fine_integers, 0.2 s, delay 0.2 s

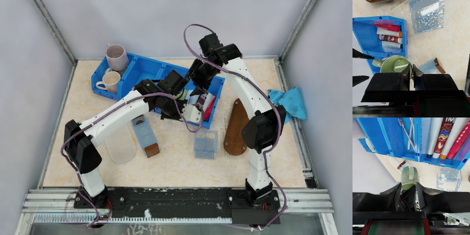R 378 -52 236, 24 45 -86, -39 -77 -51, 47. L 283 -5 188, 13 -44 -89, -92 29 -27, 7. Camera -159 -26 964, 49 2 -87, 0 -100 -3
37828,-5238,23626,-25482,6072,-1823,4656,28342,-530,18817,16616,-24009,6669,657

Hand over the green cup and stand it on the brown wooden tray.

37796,-5252,23613,-25492,6078,-1806,4572,28315,-307,19204,16726,-23938,6786,0
